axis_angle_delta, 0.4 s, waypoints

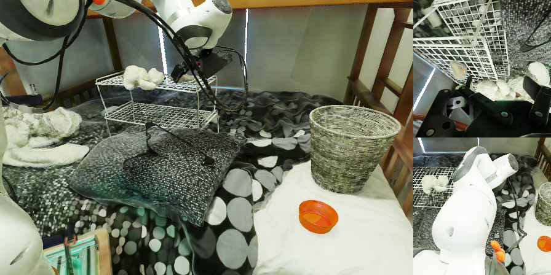R 499 519 394, -14 71 -69, -88 -41 -24, 87. Camera 230 -347 621, 33 81 -49, 92 -40 -4

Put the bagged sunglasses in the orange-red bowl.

position: 5.9 8.1 2.4; rotation: 0.28 0.85 -0.45 9.0; gripper: 8.8
